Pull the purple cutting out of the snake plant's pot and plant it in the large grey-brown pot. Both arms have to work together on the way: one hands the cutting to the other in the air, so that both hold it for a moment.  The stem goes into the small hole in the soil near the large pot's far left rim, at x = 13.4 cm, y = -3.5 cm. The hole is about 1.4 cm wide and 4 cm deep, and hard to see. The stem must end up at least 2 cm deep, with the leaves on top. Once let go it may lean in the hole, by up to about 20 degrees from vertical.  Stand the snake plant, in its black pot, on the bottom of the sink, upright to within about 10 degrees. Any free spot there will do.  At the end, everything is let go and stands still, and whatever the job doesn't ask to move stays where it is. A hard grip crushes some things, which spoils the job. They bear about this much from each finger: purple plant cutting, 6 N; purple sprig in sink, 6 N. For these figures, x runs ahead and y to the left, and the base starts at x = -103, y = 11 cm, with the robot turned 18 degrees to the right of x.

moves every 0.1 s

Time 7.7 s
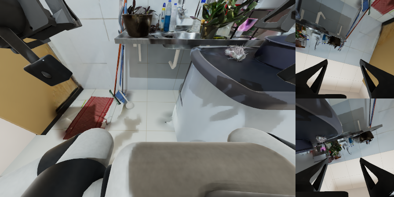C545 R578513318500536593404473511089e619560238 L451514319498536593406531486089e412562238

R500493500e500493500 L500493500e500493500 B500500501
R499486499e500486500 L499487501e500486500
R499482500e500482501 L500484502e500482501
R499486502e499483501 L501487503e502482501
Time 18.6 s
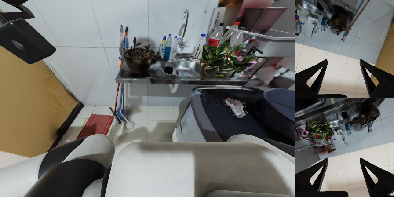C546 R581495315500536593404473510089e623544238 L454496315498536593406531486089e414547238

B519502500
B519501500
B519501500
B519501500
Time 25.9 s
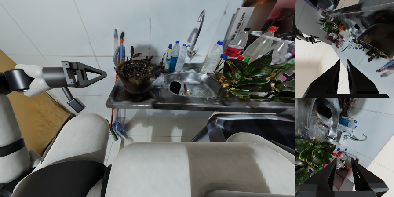C546 R600510334493551586470417547040e619556236 L464544321588519544454558567018e421585249

R522506510493511523500 L518524503503523491500e520529530
R521505508493511523500 L534519506502515495500
R520507508492512522500 L548521511501508498500
R520508507491512522500 L556514516500502499500
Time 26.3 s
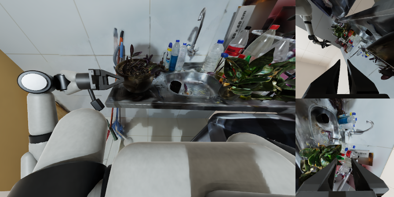C545 R612506334491556582508418557040e621549235 L482545322596512526472560575018e429587254

R520506508492512522500 L559511520498498500500
R520505507493512522500 L563512517497498501500
R519506508492511522500 L562512517497498501500e523514524
R519506507492511522500 L561510519498498501500e543524533
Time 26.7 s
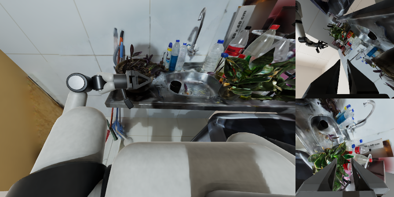C545 R621509337487561579544432559040e622545239 L508551329595514527470564570018e433589260

R519506507492512522500 L562505520500498499500
R518508506491513521500 L561505521500497500500
R518511506490514520500 L560506522499496500500
R519512506490514519500 L560507523498497499500
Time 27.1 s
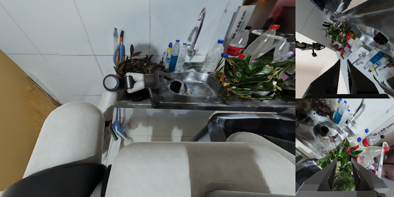C545 R628512339484565574570454555040e622541242 L531555335594515529468566568018e447594269

R520512506490514519500 L561507522498497499500
R521512506490515519500 L561506522498497500500
R520511506490515518500 L560505522499497500500
R520511506491515518500 L554506524499498499500
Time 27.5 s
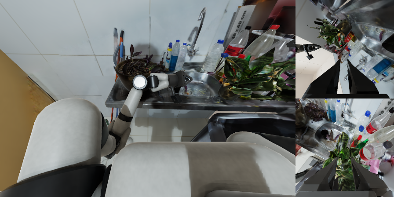C545 R639519342481571568591488539040e622535248 L560560344593517532465568564018e465594279

R520510506491515519500 L550507522
R517510505491513518500 L543506521500502498500
R514508505492512516500 L540505519501503498500
R509503504495508510500 L527502515
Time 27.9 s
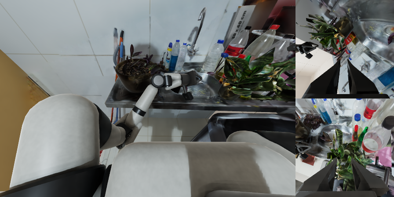C545 R647524343477574564597514520040e621529254 L577564352594516531467570564018e474589285

R505500503498504506500 L518500508
R500498501 L508498504
Re502495498 L504499502
R498499500e502496497
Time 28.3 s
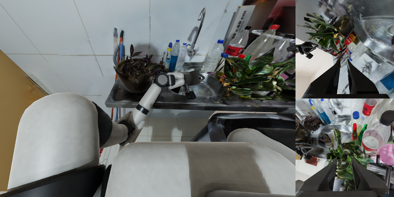C545 R648525344476574562597517517040e621526255 L580564353594515531468569564018e477588287

R499495499
R499495500
hold
R501502500
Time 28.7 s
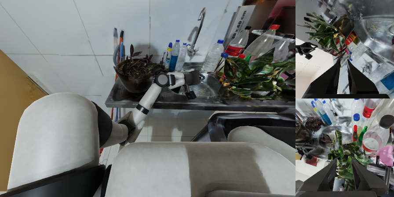C545 R647523344475573564597517518040e621526255 L580564354594515531468569565018e477588287

R501502500
hold
hold
hold
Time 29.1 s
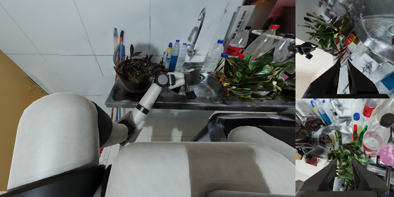C545 R647524344475573563597517518040e621526255 L580564354594515531468569565018e477587287

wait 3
R499504502
R497507504
R494514508499500501500
R492518512499499502500
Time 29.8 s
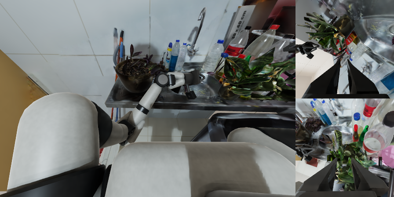C545 R646527346474573564597519518040e621527255 L580564354594515531468569565018e477587287

R494514509
R495511508
R495509509
R493511510
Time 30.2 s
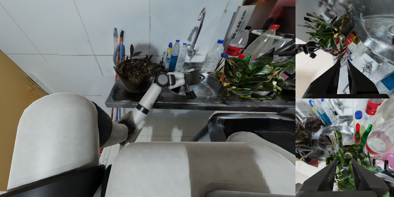C545 R644531349473573563596520518040e621528256 L580564354594515531468569565018e477587287

R496509506
R497506505e501498498
R497505506e501497499
R495502505
